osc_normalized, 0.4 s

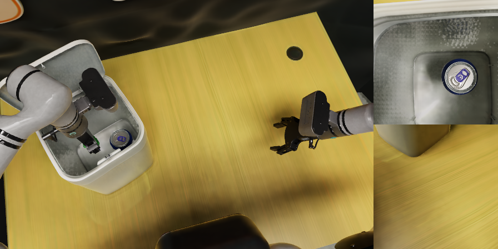R 297 -293 173, 23 44 -87, 89 -46 0, 63. L 392 188 227, 4 2 -100, -94 -34 -5, 33. Camera 114 11 977, 33 -8 -94, -25 -97 0

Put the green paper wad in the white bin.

[0.000, 0.000, 0.000, 0.000, 0.000, 0.000, -0.99, 0.015, 0.006, -0.297, 0.000, 0.015, -0.005, 0.49]
